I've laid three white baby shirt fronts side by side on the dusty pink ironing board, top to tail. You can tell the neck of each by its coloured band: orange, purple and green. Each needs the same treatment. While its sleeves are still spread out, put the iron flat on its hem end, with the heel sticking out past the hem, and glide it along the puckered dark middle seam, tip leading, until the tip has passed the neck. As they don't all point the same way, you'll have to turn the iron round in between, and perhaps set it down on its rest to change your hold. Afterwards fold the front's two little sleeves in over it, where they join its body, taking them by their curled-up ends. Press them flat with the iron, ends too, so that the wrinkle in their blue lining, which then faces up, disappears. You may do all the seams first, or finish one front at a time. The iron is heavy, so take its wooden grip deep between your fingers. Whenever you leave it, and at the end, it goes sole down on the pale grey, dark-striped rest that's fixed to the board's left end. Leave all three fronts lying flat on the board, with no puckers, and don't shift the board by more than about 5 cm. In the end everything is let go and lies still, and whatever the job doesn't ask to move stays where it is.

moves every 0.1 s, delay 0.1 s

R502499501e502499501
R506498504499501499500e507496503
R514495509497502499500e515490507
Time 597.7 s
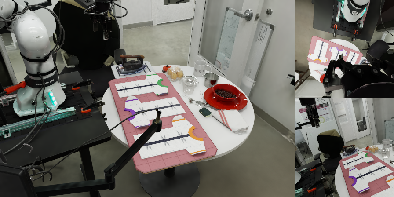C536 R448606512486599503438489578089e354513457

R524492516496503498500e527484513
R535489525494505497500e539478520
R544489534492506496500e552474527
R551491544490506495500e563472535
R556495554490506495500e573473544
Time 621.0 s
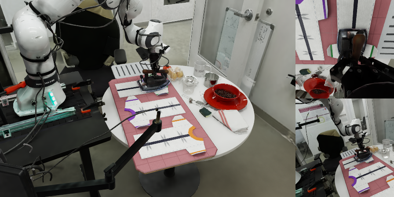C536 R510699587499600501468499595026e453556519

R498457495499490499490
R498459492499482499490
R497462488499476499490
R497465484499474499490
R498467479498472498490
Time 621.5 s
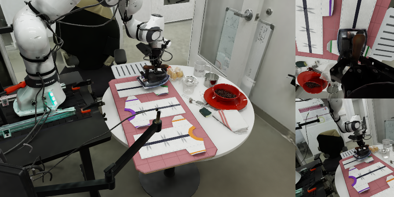C536 R511691588498600502450497586026e453553516

R499468476498471497490
R499468473498471497490
R499469471498471497490
R499470469498471497490
R499471468498471497490
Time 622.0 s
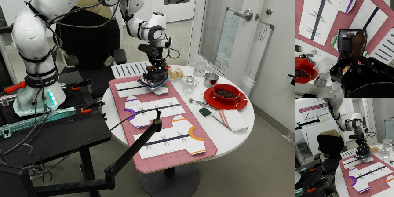C536 R513688582497600502423497563026e455550510

R499472467498471497490
R499473467498471497490
R499474467498470497490
R498475467499470497490
R498475468499470496490
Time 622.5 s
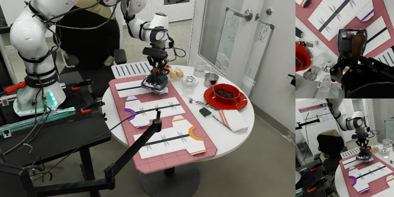C536 R515686572497600502405496532026e457547502

R499476468499471496490
R499477469499471496490
R500477470499471496490
R501478471499470496490
R502478472499470496490
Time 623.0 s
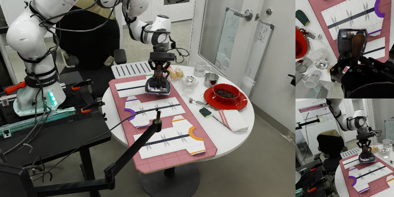C536 R517686562496600502400496496026e458546494

R504478472499470496490
R506478473499470496490
R507478474499470496490
R509479476499470496490
R509480478499471496490
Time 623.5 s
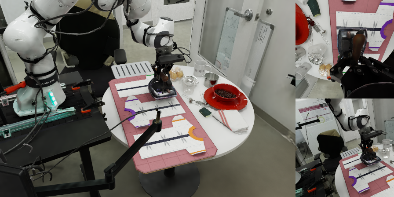C536 R521685552496600501408497461026e459546486

R510481480499471496490
R511483481500470496490
R512484483500470497490
R513486484500470497490
R515487485500470497490
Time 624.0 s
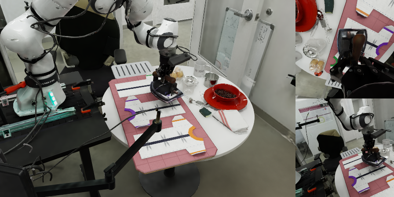C536 R525684543497600500428498430026e460546480

R518488486501471496490
R520489487501471496490
R520490488501471496490
R520490488501470497490
R518492491501471497490
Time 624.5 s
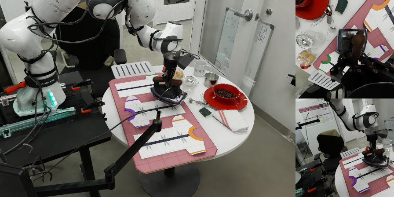C536 R530685534497600500458499409026e461549473

R517492493501473497490
R514492498501479496490
R511492502500480496490
R509492504500481496490
R508492505500481497490
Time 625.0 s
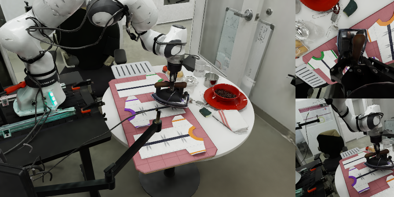C536 R534687529497600500484499401026e462552469

R507490506501486497490
R507491506501485497490
R507493506501482497490
R507494506501481497490
R506492507501486497490
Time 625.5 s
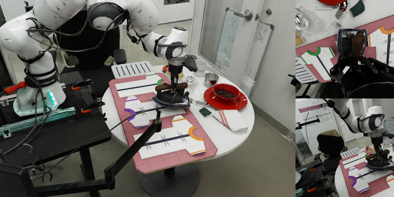C536 R535690528497600500504500400026e463555468

R505490509501492497490
R504487509500495496490
R503485510500497496490
R503484510500497496490
R503485510500498497490
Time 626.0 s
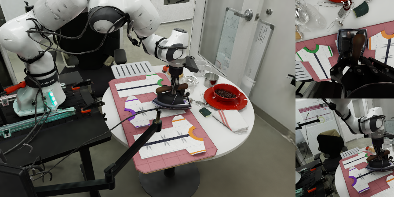C536 R535690528497600500510500401026e464556468

R502486508500499497490
R501489504
R500492499
R498495496
R497498495
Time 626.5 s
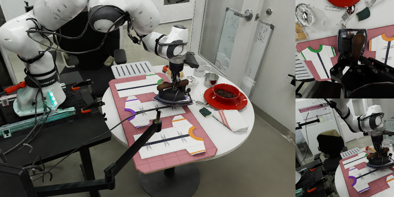C536 R537687531500600501512501401026e463555468

R495500496
R495501497
R497501498
hold
hold
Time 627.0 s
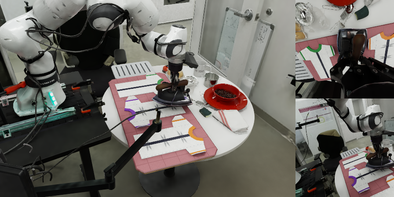C536 R535687530499600500511500401026e463554468

R503500501
R503500501
R502500502
R502500502
R502501502
R502501502
R501505502501494500490
R501510502501489500490
R501517502501484500490
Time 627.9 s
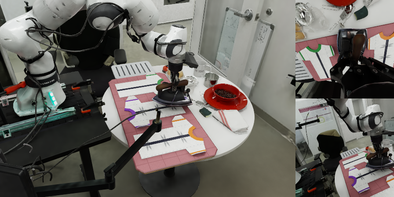C536 R536687530500600499513499401026e463554468

R500525503501482500490
R500532504502484501490
R501536505502487501490
R503534506502491501490
R505530507502494501490
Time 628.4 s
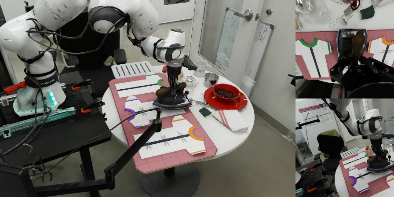C536 R534694529500600498529498404026e464557468

R507525507502496500490
R507523507502497500490
R507522507502497500490
R505522506502497500490
R504524506502497501490
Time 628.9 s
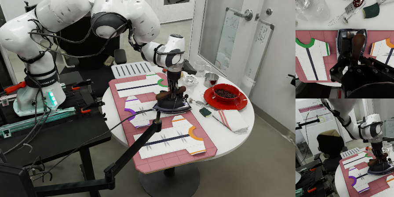C536 R535699529500600498530498404026e466561469

R504525506502497501490e506527499
R503525506502497501490
R501524506502498501490
R496522505502498502490
R492520504502499502490
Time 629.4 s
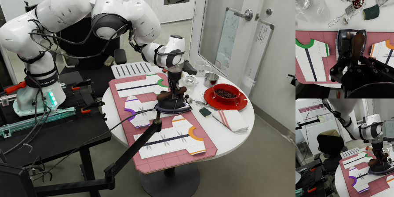C536 R536699529501600498531498405026e466562469

R485517502502499502490
R478515500502499502490
R471514498502499502490
R464512496502499503490
R458512494502500504490
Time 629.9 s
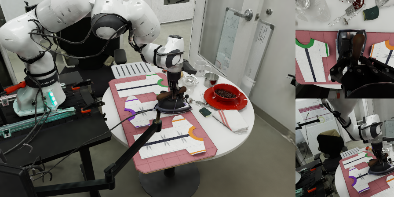C536 R535700529503600499532498405026e465561468

R455512492502500504490
R455512491502500504490
R455512490501500504490
R455512490501501504490
R455512490501501504490
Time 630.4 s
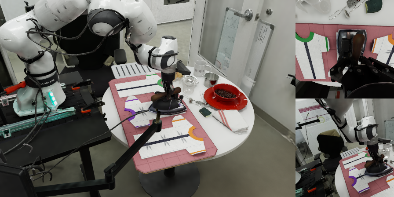C536 R526699527503600499532498405027e464557466

R455512490501500504490
R454512491501500504490
R454512491501500504490
R454512491501500504490
R454512491501500504490
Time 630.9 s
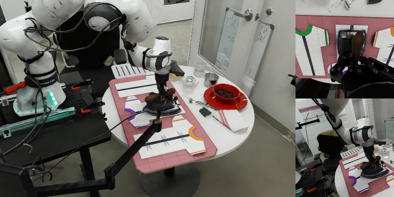C536 R518699524503600499532498405026e462553464

R454512491501500504490
R453512491501500504490
R453512491501500504490
R453512492502500504490
R453512492502500504490
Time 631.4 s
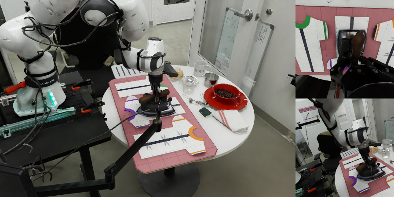C536 R510699522504600499532498405026e460549464

R452512492502500504490
R452512492502500505490
R452512492501500505490
R452512493502500505490
R452512493502500505490
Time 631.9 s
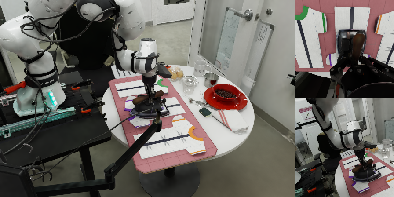C536 R502699519504600499531498405026e458545463

R452512494502500505490
R458512495502500505490
R460512496502500505490
R462512497502500504490
R463512498502499504490
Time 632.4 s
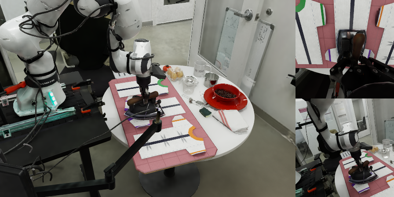C536 R496699517504600498531497405026e457543463

R464512498502499504490
R464512499502499505490
R465512499502500505490
R465512499502500505490
R468512500502500505490
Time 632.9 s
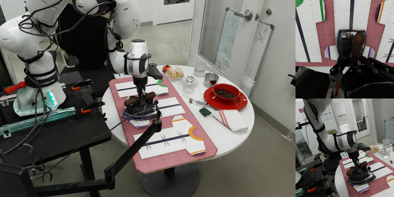C536 R492699515504600498531497405026e456542463

R470512501503499505490
R473512502503499505490
R474512503503499504490
R475512503503499504490
R475512503503500505490
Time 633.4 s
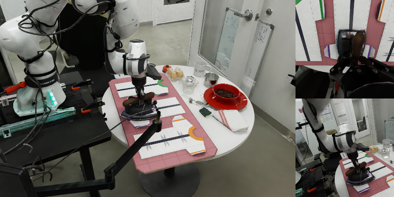C536 R490699515504600498532497405026e455541463

R476512503502500505490
R478512503502501505490
R480512503502501505490
R480512503502501504490
R480512503502501504490
R481507503502501504490
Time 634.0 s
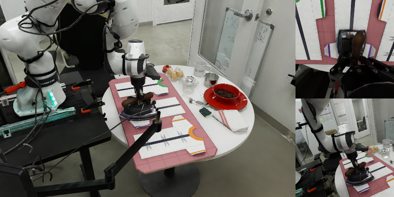C536 R489699515504600499532497405026e455541463

R481503503502501505490
R482495503502501504490
R483487504502501504490
R487476504502501504490
R493466505502500503490
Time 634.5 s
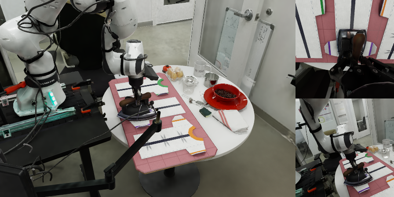C536 R484699514500600499530499405026e454539462

R500462505502501501490
R507460504501502498490
R512463501499509497490
R513466500499516497490
R514468499499522497490
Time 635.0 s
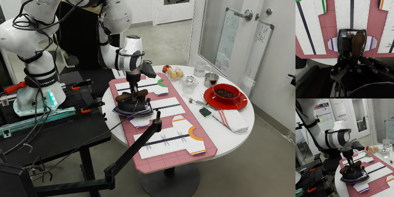C536 R482692514497600501522501402026e450534461

R515470499499525497490
R517471497499527497490
R519471496500527497490
R521472493500528497490
R522473491500528496490
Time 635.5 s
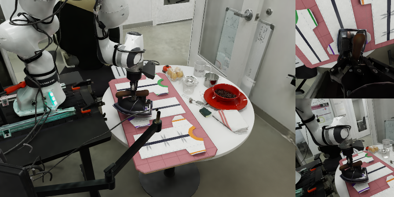C536 R483688510496600500488499401026e446529461

R524475489500528496490
R525476488500528496490
R526478487501528496490
R528479485501528496490
R528480484501528496490
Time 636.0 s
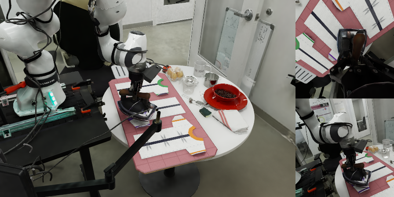C536 R486685504496600500454498411026e443527460

R529481483500528496490
R530482483500528496490
R531483483500528495490
R532484483500528495490
R533484482499528495490
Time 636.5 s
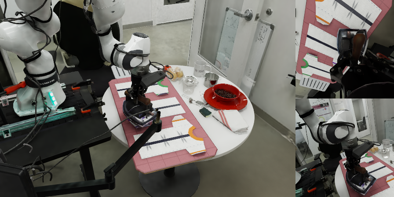C536 R489684495496600500425497434026e441525458

R533485481499528496490
R533485480499527496490
R532485479499527496490
R531485478499528495490
R528485477499528496490
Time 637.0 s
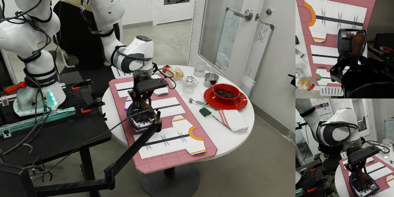C536 R493684487496600501407496464026e440525457

R526485476499528496490
R524484475499528496490
R523484475499528496490
R522484474498527496490
R521485474498527497490
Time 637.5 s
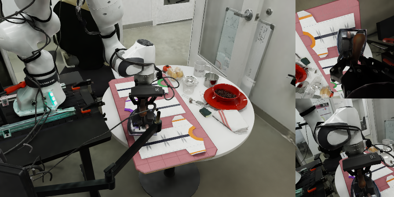C536 R495684478497600502400497500026e439525456

R519486474498527497490
R519486474498528497490
R519487473498528497490
R519487473498528497490
R518488474498527497490
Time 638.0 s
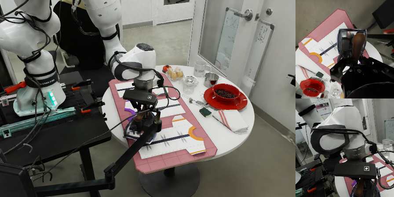C536 R496685469497600502407497536026e438525455

R518489474498527498490
R518491476498527498490
R519492479498525498490
R519492484498519498490
R519494488498517498490
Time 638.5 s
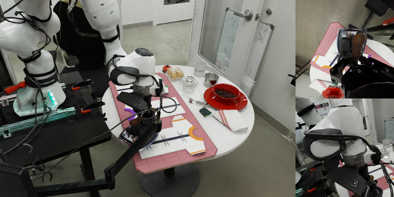C536 R495685460498600502424497564026e438525454

R519496492498516498490
R519497493498516499490
R519497495499512499490
R519499496499513499490
R519501495499516499490
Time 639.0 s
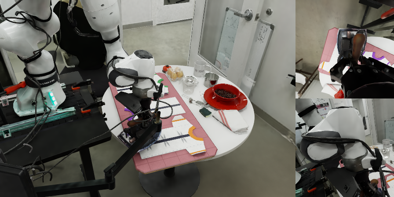C536 R496686458498600502437498578026e439525455

R519502495498516499490
R518500496498511499490
R518498497499506499490
R518496498499503499490
R518495497
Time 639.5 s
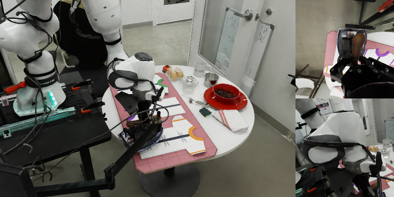C536 R496688457499600502449498586026e441526456

R518494497
R518494497
R515495498
R510496498
R503499499
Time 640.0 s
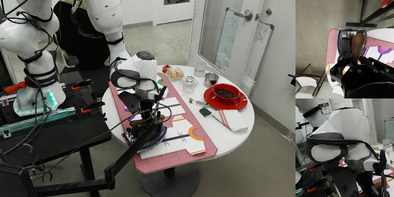C536 R501687457501600501450500587026e441527456

R497501498
R495502498
R495501498
R497500499
hold
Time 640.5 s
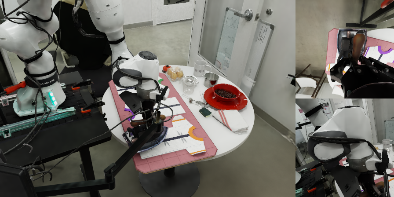C536 R500687457499600500450499587026e441527456

hold
hold
R501503500500505500490
R501507500500510500490
R501515500500514500490
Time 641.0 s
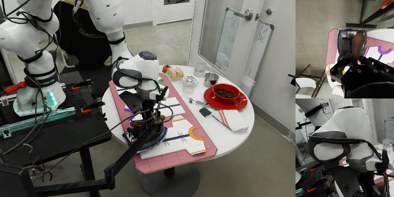C536 R500687457499600501451499587026e442528457

R502522501500517499490
R503528503500516499490
R505532504500513498490
R505530504500509498490
R505526503500506498490
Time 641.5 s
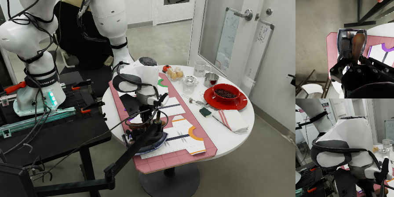C536 R499695456498600500464499593026e446532458

R504522502500504498490
R504519501500504498490
R503518501500504498490
R502518502500503498490
R501521502500503499490
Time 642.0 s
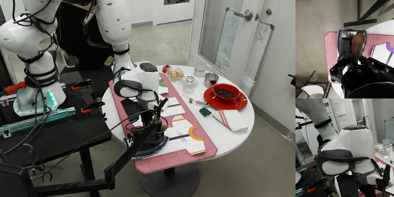C536 R500699456498600500465499594026e450536458

R501526502500503499490
R501526502500504499490
R501526503500504499490
R505524504501504499490
R508522505501504499490
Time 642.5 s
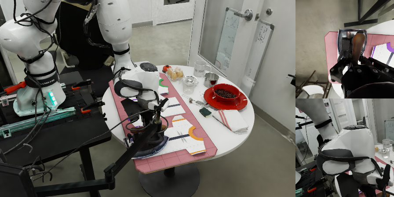C536 R500699456498600499465500594026e451536459

R515521507501503499490
R520520510501503499490
R525519512501503499490
R526518514501503500490
R525518515501503500490
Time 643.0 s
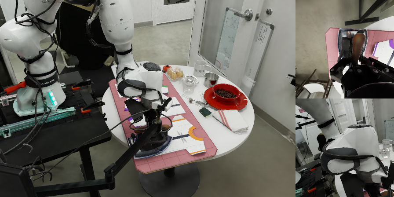C536 R507699457500600499465501594026e452537460

R524518516502503501490
R523518516502503501490
R522518515502503501490
R522518515501503501490
R521518514501503502490
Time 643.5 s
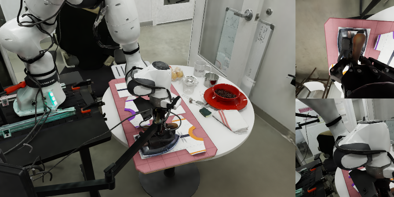C536 R516699460501600499465501594026e454540461

R521518515501503502490
R522518515501504501490
R523518515501504501490
R522518514501504501490e513524498
R522518513501503502490e513524497
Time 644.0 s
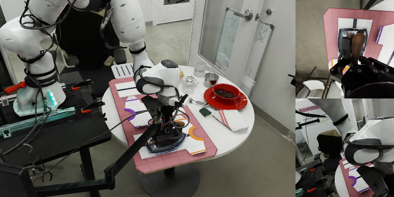C536 R525699463501600499466501594026e456543462

R521518513501503502490
R521519512501503502490
R521518511501503501490
R521519510501503501490
R521519511500503501490
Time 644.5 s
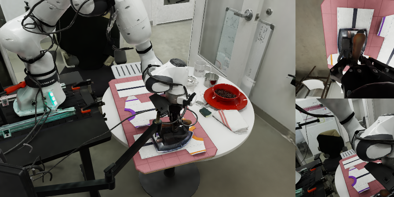C536 R533699466501600500466500594026e458547463

R522519511500503502490
R521519511500503502490
R516519510501503502490
R513519509501503502490
R510519507501504502490
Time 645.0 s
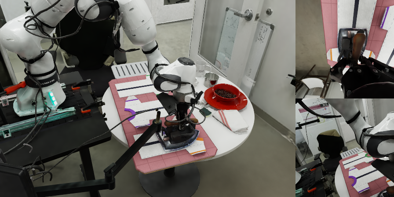C536 R541699469501600500465501594026e460550464

R508519507501504502490
R508519507501503502490
R505519506501503502490
R505519506501503502490
R505519506501503502490
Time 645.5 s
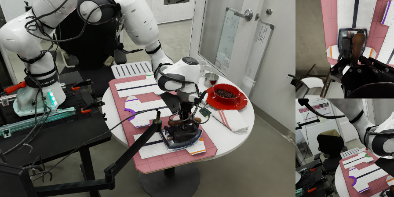C536 R544699470501600500465501594026e461552464

R505519506501503502490
R503519506500503502490
R501519505500503502490
R499519505501503502490
R497519504501503502490
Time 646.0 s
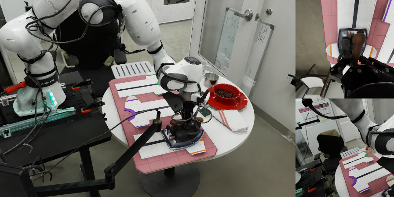C536 R547699470501600500465501594026e462553464

R496519503501504502490
R496519503501503502490
R496519503501503502490
R496519503501503502490
R496519503
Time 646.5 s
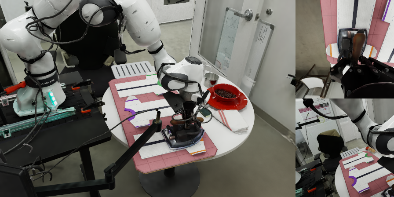C536 R547699470500600500466500594026e462554464

R496519503
R496514502
R496509502
R496501502
R496492502
R496481502
R496470502
